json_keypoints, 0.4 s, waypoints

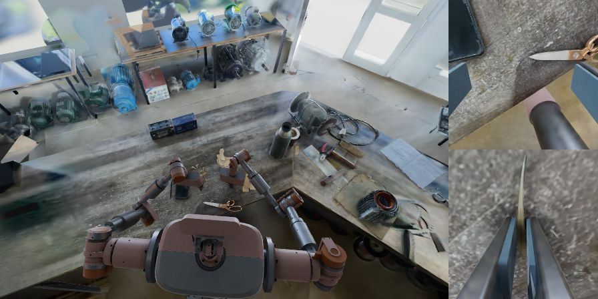R 488 -60 12, 0 0 -100, -21 -98 0, 7. L 391 143 171, 4 -18 -98, -12 -98 18, 78. Camera -128 -39 1388, 53 3 -84, 7 -100 1
{"right": {"points": [488.3, -59.6, 132.1, 491.0, -46.5, 12.1, 485.4, -72.7, 12.1]}, "left": {"points": [386.6, 164.8, 288.5, 385.6, 95.4, 179.1, 396.9, 190.8, 162.0]}}

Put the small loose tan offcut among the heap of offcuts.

{"right": {"points": [487.1, -59.3, 158.1, 488.6, -48.6, 38.0, 483.9, -70.9, 38.1]}, "left": {"points": [386.5, 163.6, 288.6, 385.3, 95.0, 178.6, 396.3, 190.9, 162.3]}}
